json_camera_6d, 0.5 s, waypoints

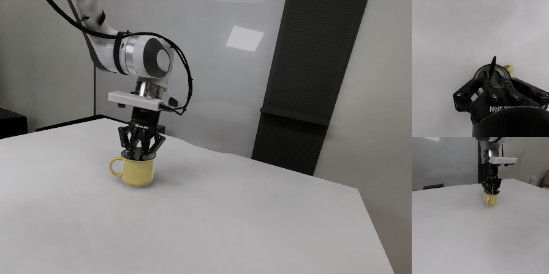R -197 70 655, -22 98 0, -96 -21 21, 30. Camera 360, 14 -94 -30
{"arm": {"position": [-0.197, 0.070, 0.655], "rotation": [-0.200, -0.044, -0.979, -0.955, -0.212, 0.205], "gripper": 0.030}}

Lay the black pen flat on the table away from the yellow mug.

{"arm": {"position": [-0.196, 0.071, 0.655], "rotation": [-0.199, -0.045, -0.979, -0.956, -0.212, 0.204], "gripper": 0.000}}
